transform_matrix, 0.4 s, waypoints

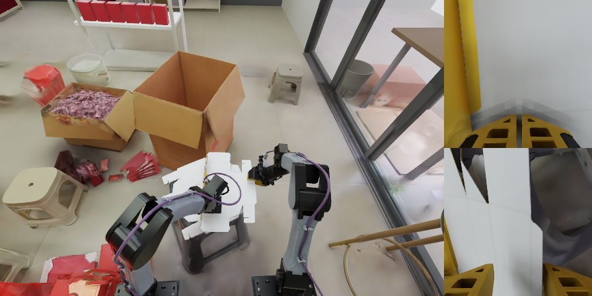R 420 -177 517, 16 65 -75, -11 -74 -66, 33. L 307 14 508, 35 -9 -93, -13 -99 4, 0. Camera -65 -1 1345, 63 -4 -77, -5 -100 2
right matrix: 0.982 -0.107 0.156 0.420 -0.184 -0.741 0.646 -0.177 0.047 -0.663 -0.748 0.517; gripper: 0.033
left matrix: 0.926 -0.135 0.353 0.307 -0.111 -0.990 -0.088 0.014 0.361 0.042 -0.931 0.508; gripper: 0.000

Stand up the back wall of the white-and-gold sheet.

right matrix: 0.972 -0.158 0.172 0.425 -0.225 -0.834 0.503 -0.172 0.064 -0.528 -0.847 0.566; gripper: 0.018
left matrix: 0.945 -0.143 0.294 0.290 -0.129 -0.989 -0.066 0.019 0.300 0.024 -0.954 0.489
